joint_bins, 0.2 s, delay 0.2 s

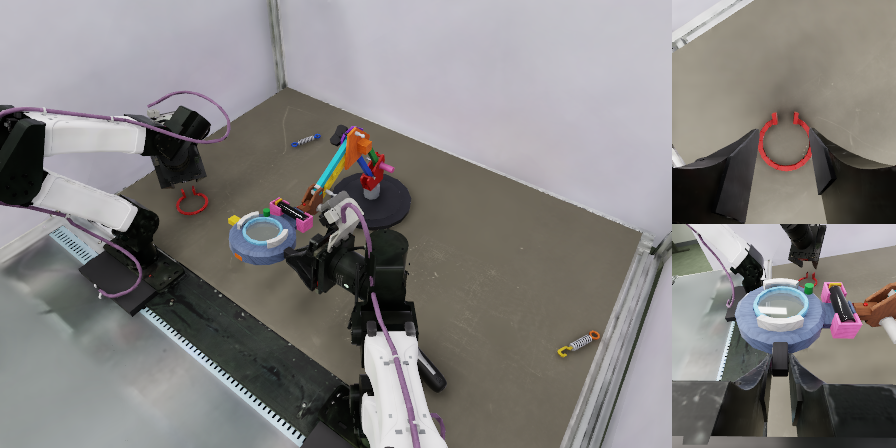R joints 37 37 13 19 -50 5, 106 -58 193, 3 100 -6, 99 -4 -16, 16. L joints 1 56 26 -33 -38 -50, 198 392 65, 35 62 -70, 87 -49 0, 52. Camera -230 -399 776, 54 42 -73, 60 -80 -1

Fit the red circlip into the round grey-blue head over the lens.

128 128 128 128 128 128 0 132 136 120 148 130 133 153
